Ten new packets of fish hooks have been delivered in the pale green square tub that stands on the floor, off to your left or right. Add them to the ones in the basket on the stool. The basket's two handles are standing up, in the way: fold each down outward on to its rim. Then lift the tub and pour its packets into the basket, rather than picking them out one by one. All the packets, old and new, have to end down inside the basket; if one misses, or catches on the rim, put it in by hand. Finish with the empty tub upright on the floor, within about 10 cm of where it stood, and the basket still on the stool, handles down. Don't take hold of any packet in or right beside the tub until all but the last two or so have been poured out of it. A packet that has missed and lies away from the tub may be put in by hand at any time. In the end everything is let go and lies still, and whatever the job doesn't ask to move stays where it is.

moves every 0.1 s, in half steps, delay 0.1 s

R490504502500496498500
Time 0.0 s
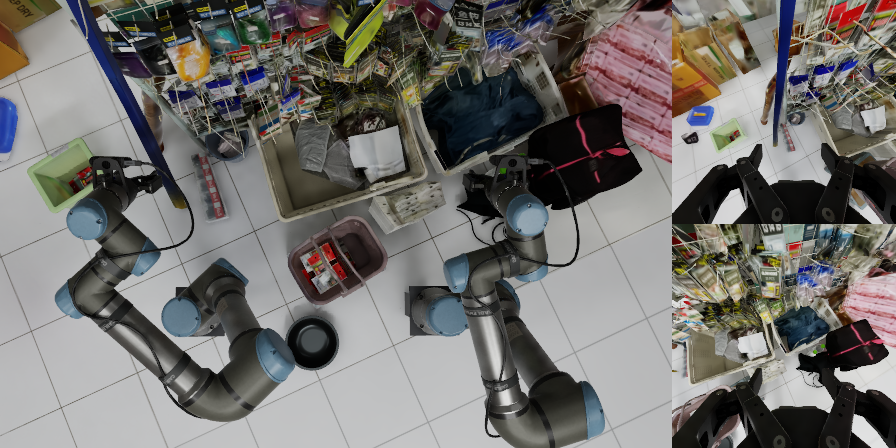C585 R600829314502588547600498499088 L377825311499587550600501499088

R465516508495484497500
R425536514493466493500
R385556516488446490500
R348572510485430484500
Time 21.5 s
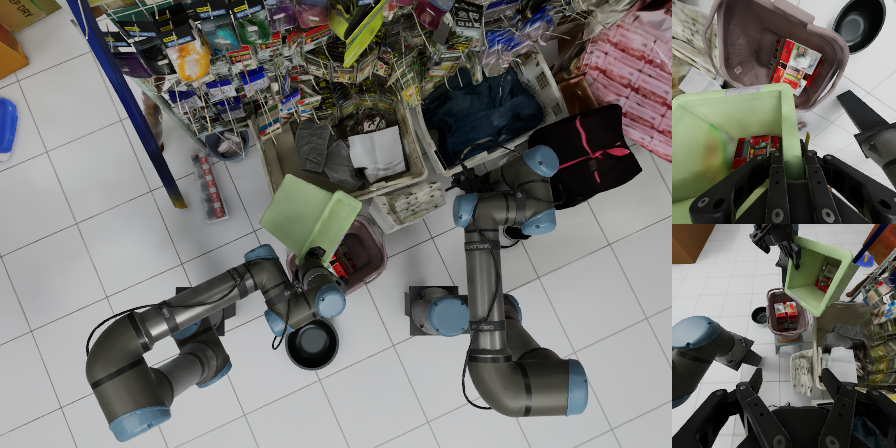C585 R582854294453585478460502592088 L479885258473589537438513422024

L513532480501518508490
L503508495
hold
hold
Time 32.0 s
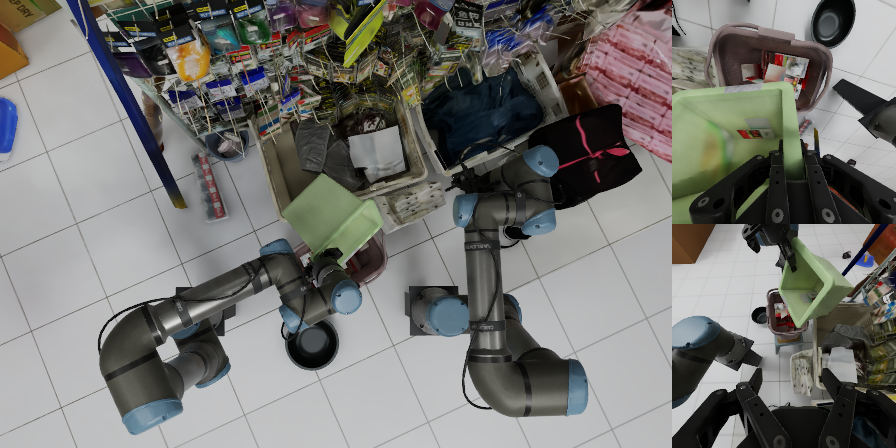C585 R582854294453585478460502592087 L487879259470589534425500434023

L516512487529502532490
L514512488529500532490
L517512489531500531490
L517512489531500531490
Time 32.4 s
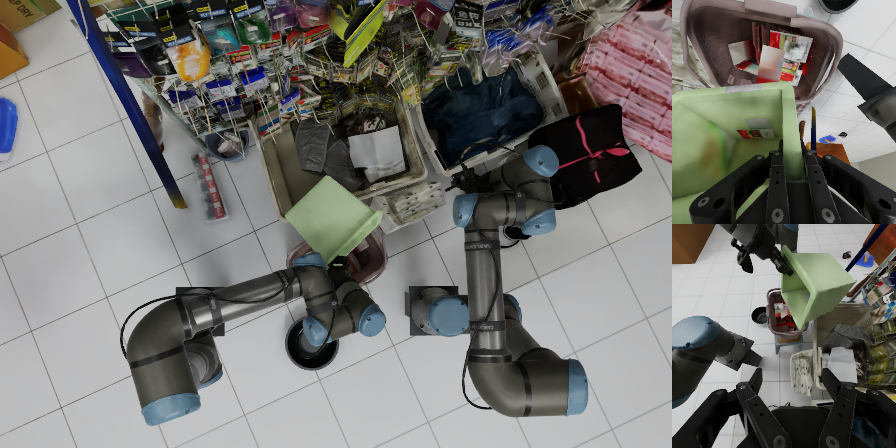C585 R582854294453585478460502592087 L490881257454574549425497434023

L516510487532502533490
L516510487529500532490
L511506492520500521490
L511506494517500518490
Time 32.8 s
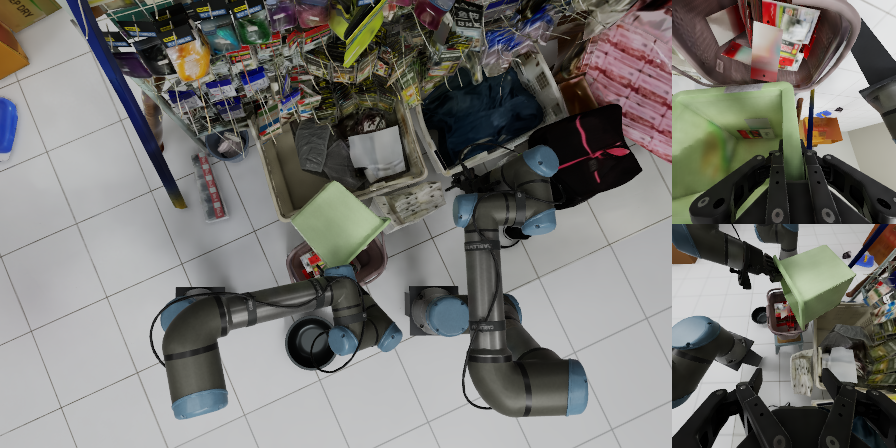C585 R582854294453585478460502592087 L492883255441552562425494434023

L509506492517500518490
L513508492520500521490
L511506492519500519490
L511506492517502518490
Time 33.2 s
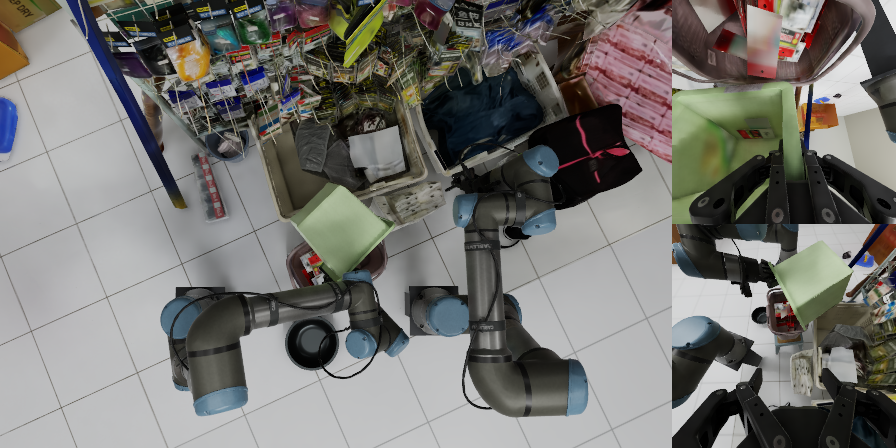C585 R582854294453585478460502592087 L494884254436538566426493433023

L509506492517502518490
L509506494514500514490
L507504495512500514490
L507504495512500512490
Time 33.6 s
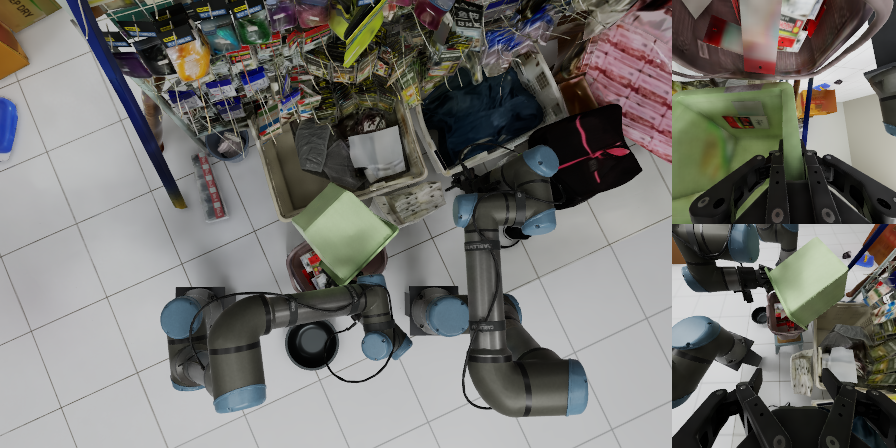C585 R582854294453585478460502592087 L496884252433524570427493432023

L507504495510500513490
L507504495510500511490
L505504495509500509490
L505504495509500509490
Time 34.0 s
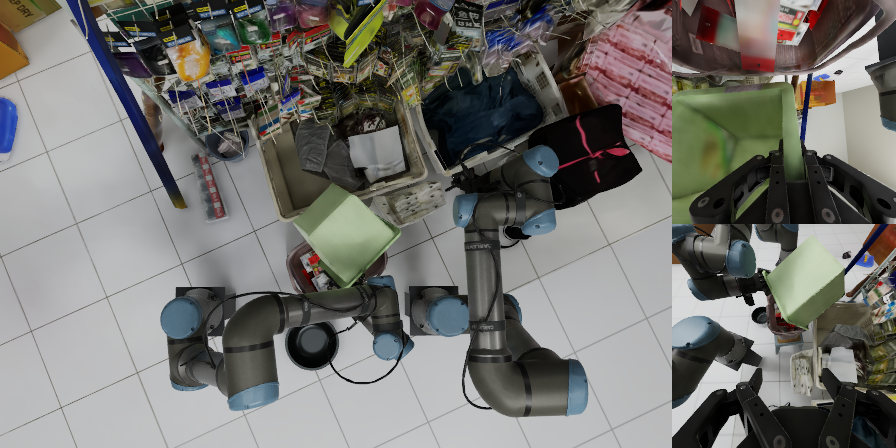C585 R582854294453585478460502592087 L497885251431515571428492432023

L506504497507500507490
L506502497505502507490
L504502497505502505490
L506502497505500507490
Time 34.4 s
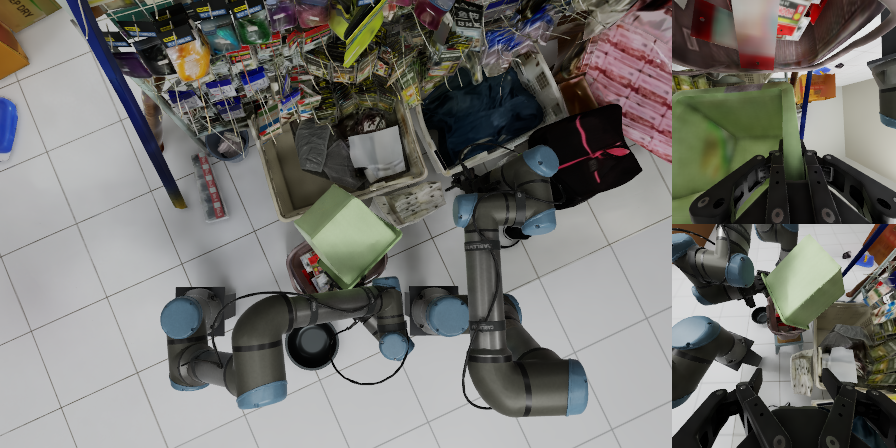C585 R582854294453585478460502592087 L497885251431509572428492431023

L506504497507500507490
L504504497507500507490
L504502497507500507490
L506502497505500507490
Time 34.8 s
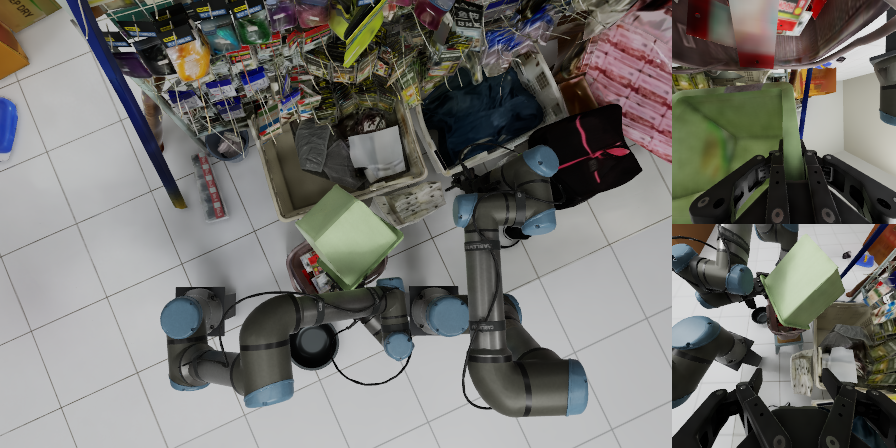C585 R582854294453585478460502592087 L498886250431503572428492431023

L505502495507500507490
L503504495507500507490
L504502497505500505490
hold
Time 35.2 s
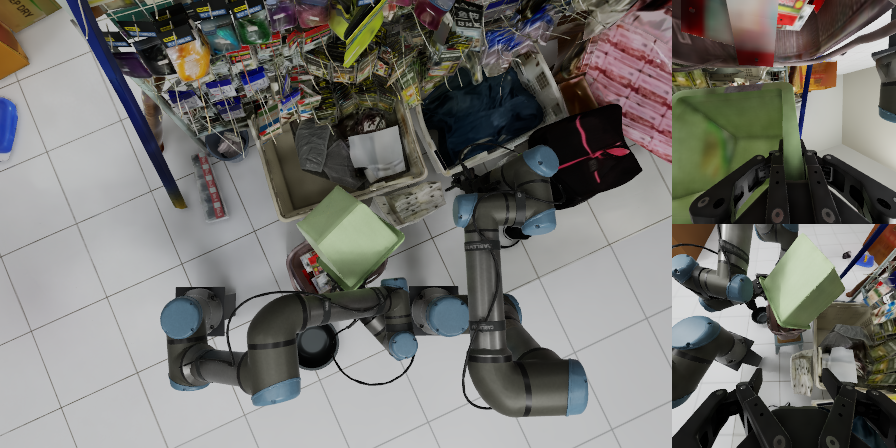C585 R582854294453585478460502592087 L499886250431497572428491431023

hold
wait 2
L484482503498496498490
L469462507497492496490
L441436511494486491490
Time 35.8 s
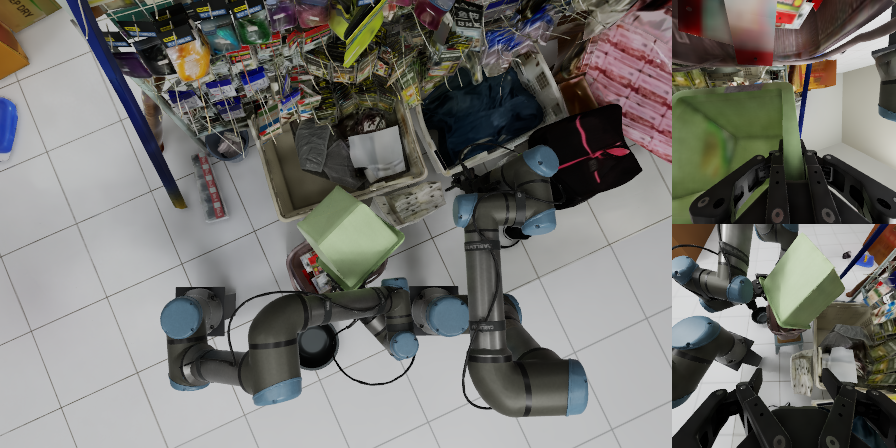C585 R582854294453585478460502592087 L497885250430497571429491430023

L428424516492482487490
L410418519490480485490
L404420519491478483490
L396424519491476483490
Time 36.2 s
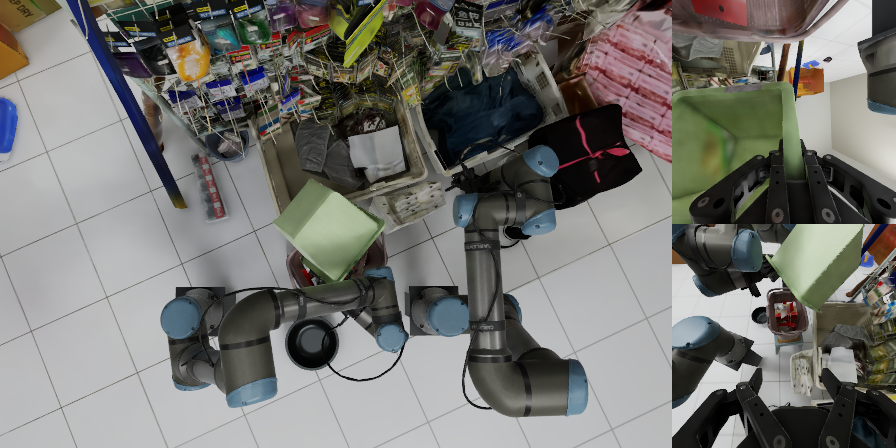C585 R582854294453585478460502592087 L484871253423506563437492423023

L395424517493476483490
L393428517494476485490
L393428517493476483490
L391430517493476483490
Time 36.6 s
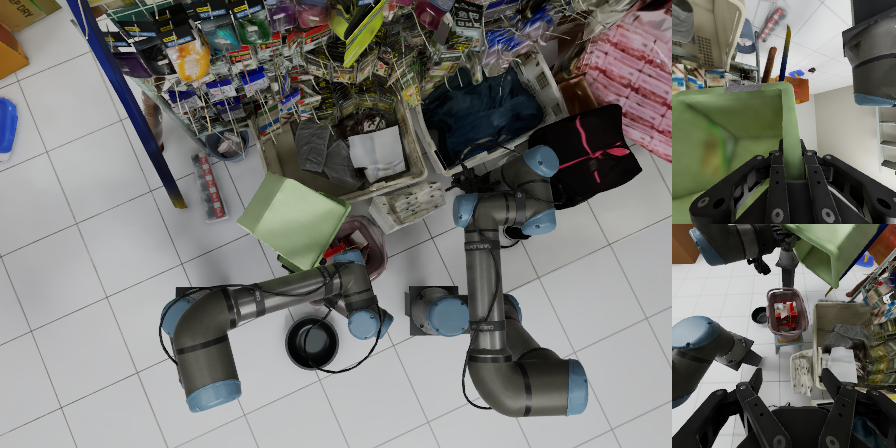C585 R582854294453585478460502592087 L465858256415517550448494415023

L391430515493478483490
L391432513495478485490
L391432513495476485490
L391432513498476486490
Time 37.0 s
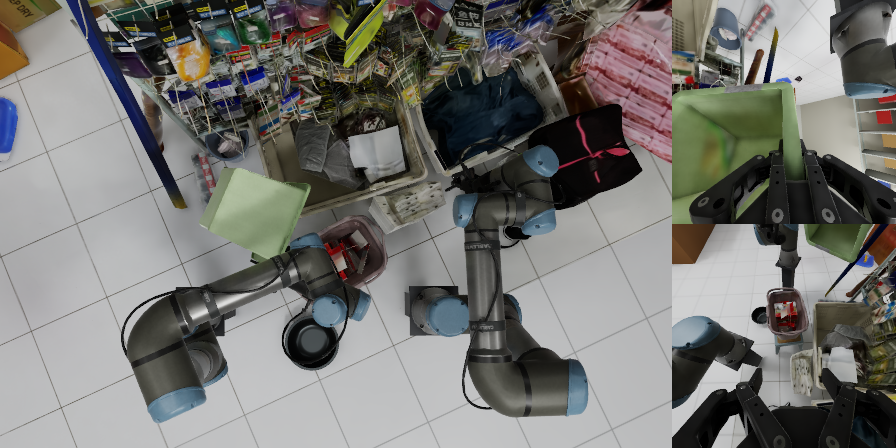C585 R582854294453585478460502592087 L445845259411528537461496408023

L391432513498476486490
L388432512498478486490
L390432512498478486490
L390432512500478486490
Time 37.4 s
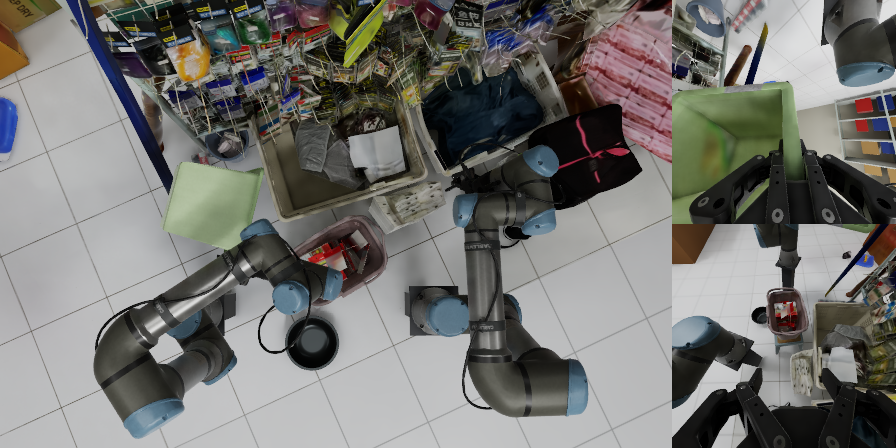C585 R582854294453585478460502592087 L425833262410536523475497403023

L390432512500478486490
L390432512502478486490
L392432511502478488490
L392432511502478488490
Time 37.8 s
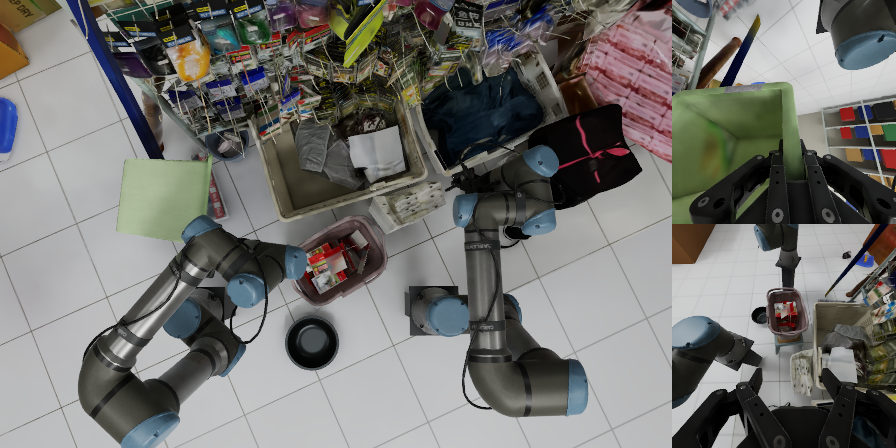C585 R582854294453585478460502592087 L405820264411544510488499401023

L392430511502478488490
L390430510502478488490
L392430509504478487490
L392430509504480487490
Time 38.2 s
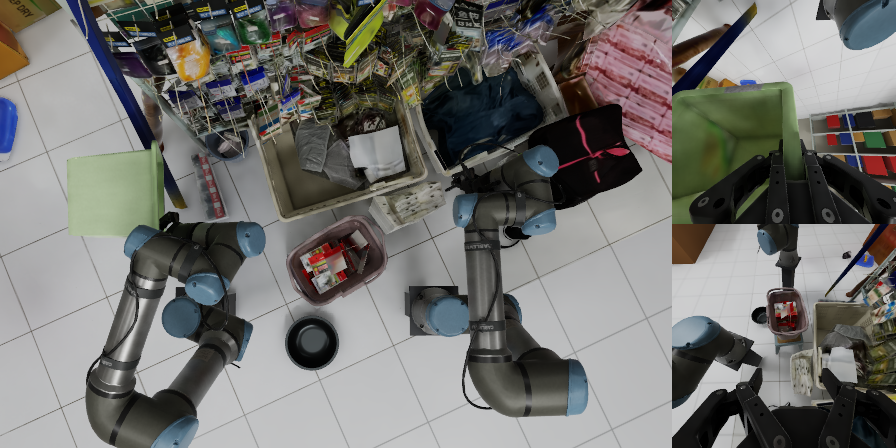C585 R582854294453585478460502592087 L386808266414551498502500400023

L392430509504480487490
L392430509502480489490
L392430507502478489490
L396434507504480489490
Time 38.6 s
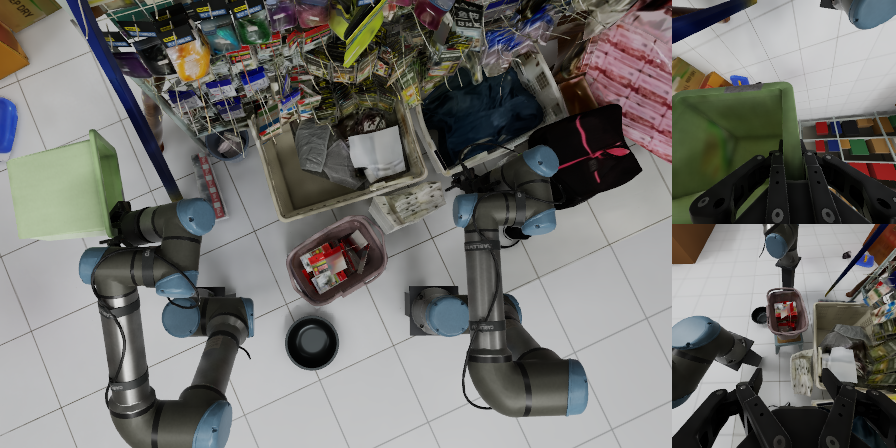C585 R582854294453585478460502592087 L366795268419557488515501401023

L400436508505480491490
L418448507505484493490
L432456507503486493490
L464478502501492496490
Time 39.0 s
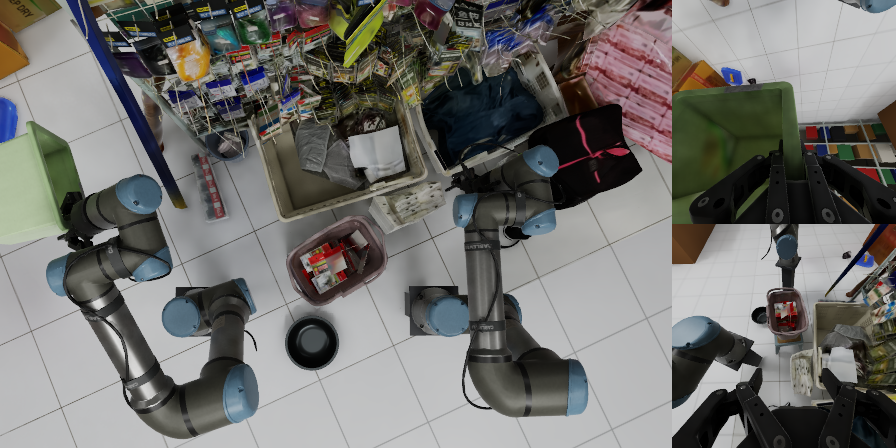C585 R582854294453585478460502592087 L349784269424562480527503404023

L484490503
hold
hold
hold
